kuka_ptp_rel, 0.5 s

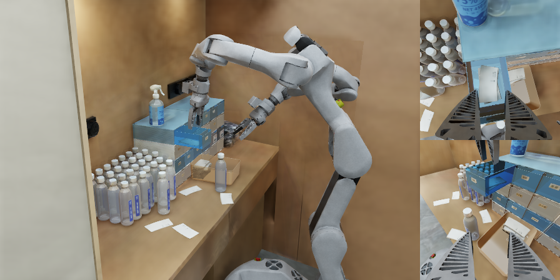R joints -117 -5 44 -151 11 -29 52, 260 -302 262, 67 36 -65, 48 -88 0, 77. L joints -57 -2 110 -75 -173 37 57, 469 -181 348, 18 -14 -97, -44 -90 5, 57. Camera 124 1776 991, 13 -93 -34, -99 -14 0

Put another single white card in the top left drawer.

R: GRIP(76.3)
L: PTP_REL {A1 -0.28, A2 0.30, A3 0.05, A4 -0.35, A5 -0.05, A6 -0.03, A7 -0.06}
L: GRIP(56.8)
